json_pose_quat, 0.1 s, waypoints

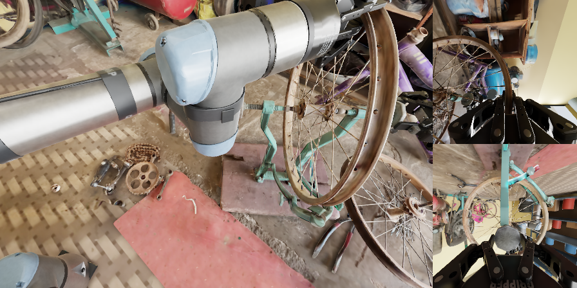R 589 -274 406, -26 97 0, -97 -26 -1, 66. L 545 -103 616, 75 -66 -3, 1 -3 100, 17. Camera 152 4 751, 54 19 -82, 33 -94 -1
{"right": {"position": [0.589, -0.274, 0.406], "rotation": [0.433, -0.561, 0.428, 0.561], "gripper": 0.066}, "left": {"position": [0.545, -0.103, 0.616], "rotation": [0.633, 0.656, 0.289, 0.293], "gripper": 0.017}}

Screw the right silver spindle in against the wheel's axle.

{"right": {"position": [0.589, -0.273, 0.405], "rotation": [0.266, -0.426, 0.562, 0.657], "gripper": 0.080}, "left": {"rotation": [0.632, 0.657, 0.289, 0.293], "gripper": 0.000}}
